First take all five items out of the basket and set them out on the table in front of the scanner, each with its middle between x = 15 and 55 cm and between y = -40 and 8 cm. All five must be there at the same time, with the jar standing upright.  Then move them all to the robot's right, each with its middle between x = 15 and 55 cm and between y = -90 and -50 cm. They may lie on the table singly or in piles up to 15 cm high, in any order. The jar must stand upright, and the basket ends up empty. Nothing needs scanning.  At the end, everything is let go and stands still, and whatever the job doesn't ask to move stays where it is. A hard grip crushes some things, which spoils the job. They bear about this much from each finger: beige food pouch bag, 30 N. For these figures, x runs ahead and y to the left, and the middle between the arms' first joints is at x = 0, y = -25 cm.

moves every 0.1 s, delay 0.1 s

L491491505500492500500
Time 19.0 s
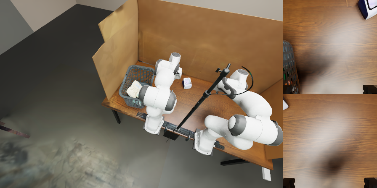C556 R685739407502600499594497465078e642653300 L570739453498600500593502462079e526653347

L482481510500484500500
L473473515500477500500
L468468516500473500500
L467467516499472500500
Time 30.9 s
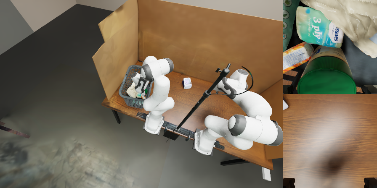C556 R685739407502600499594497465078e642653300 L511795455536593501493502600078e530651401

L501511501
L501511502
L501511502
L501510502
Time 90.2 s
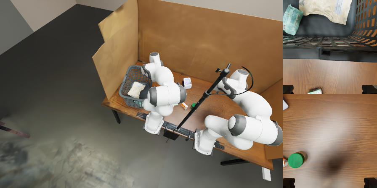C556 R685739407502600499594497465078e642653300 L538744461513599498521499598077e540651349

L458500489500500504500
L457500488500500504500
L455500487500501505500
L450499486500501505500
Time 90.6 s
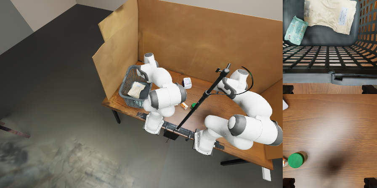C556 R685739407502600499594497465078e642653300 L526744458513599498522499598077e540652348

L458499488500500505500
L457502488500500505500
L456504488500501505500
L451506487500501505500
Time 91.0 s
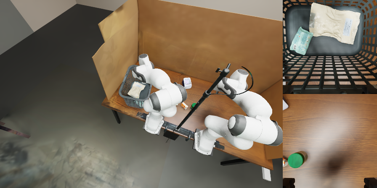C556 R685739407502600499594497465078e642653300 L514743454512599499522499597077e541652347

L459506490500501505500
L466519493499500505500
L472532496499500505500
L474542498499500505500
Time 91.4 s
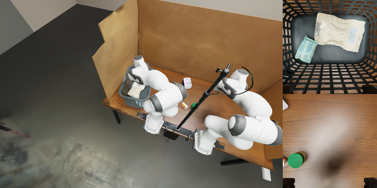C556 R685739407502600499594497465078e642653300 L504745451511599499523498597077e541652347

L478539499499500505500
L483538501499500505500
L487533502499500505500
L489531503499501504500
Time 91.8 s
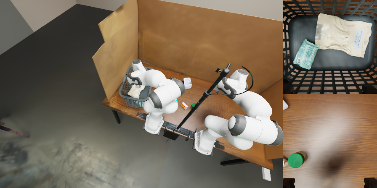C556 R685739407502600499594497465078e642653300 L501755450511599499523499597077e539650353

L490527502500501504500
L490524502500500504500
L491520503500500504500
L492518503500500504500
